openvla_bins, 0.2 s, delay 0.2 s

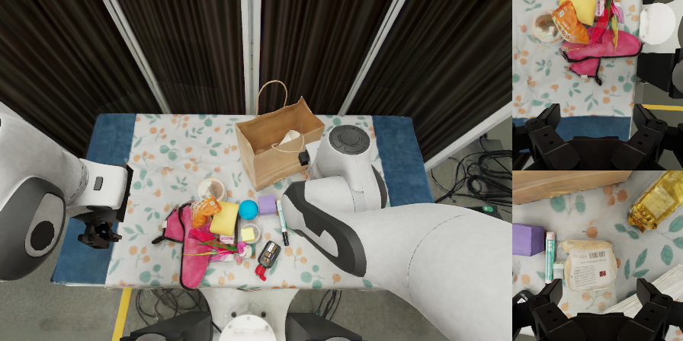R 173 77 772, 4 40 92, 96 -26 7, 85. L -283 94 574, 3 40 92, 0 92 -40, 85. Camera 873, -1 -39 -92

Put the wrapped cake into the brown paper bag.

127 130 132 129 128 129 254 128 128 128 128 128 128 255
